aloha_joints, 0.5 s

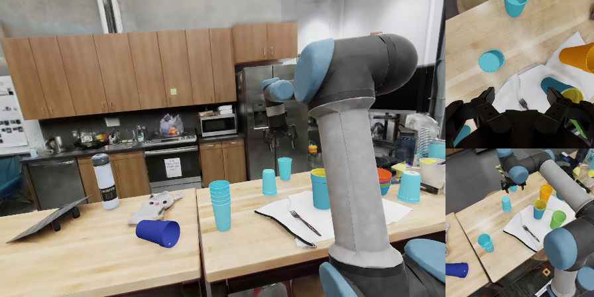R joints -193 -71 76 -93 -97 18, 626 -38 235, -7 -11 -99, -51 -85 13, 85. Camera -211 438 495, 94 -23 -24, -26 -96 -10
[-3.369, -1.234, 1.328, -1.620, -1.696, 0.312, 1.00]

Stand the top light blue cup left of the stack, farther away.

[-3.294, -1.258, 1.362, -1.639, -1.678, 0.312, 1.00]
